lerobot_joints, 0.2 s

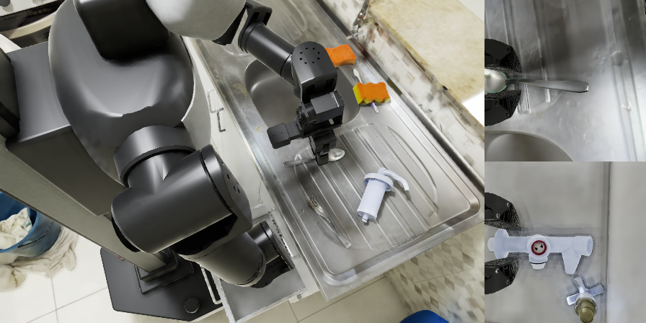R joints -21 -15 95 -28 82 -13 6, 141 -192 -417, 0 15 -99, 0 99 15, 36. L joints -60 13 -78 -86 -46 -28 -85, 401 -72 14, 17 -2 -98, 17 99 1, 22. Camera 23 -383 819, 19 43 -89, 91 -40 0
{"right_j1.pos": -21.2, "right_j2.pos": -14.7, "right_j3.pos": 95.4, "right_j4.pos": -28.3, "right_j5.pos": 81.7, "right_j6.pos": -13.5, "right_j7.pos": 6.1, "right_grip.pos": 39, "left_j1.pos": -59.8, "left_j2.pos": 12.6, "left_j3.pos": -78.1, "left_j4.pos": -86.0, "left_j5.pos": -46.1, "left_j6.pos": -28.1, "left_j7.pos": -85.5, "left_grip.pos": 24}

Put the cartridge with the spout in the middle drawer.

{"right_j1.pos": -21.4, "right_j2.pos": -15.6, "right_j3.pos": 95.2, "right_j4.pos": -29.9, "right_j5.pos": 81.6, "right_j6.pos": -13.5, "right_j7.pos": 6.6, "right_grip.pos": 39, "left_j1.pos": -59.8, "left_j2.pos": 12.6, "left_j3.pos": -78.1, "left_j4.pos": -86.0, "left_j5.pos": -46.1, "left_j6.pos": -28.1, "left_j7.pos": -85.5, "left_grip.pos": 25}
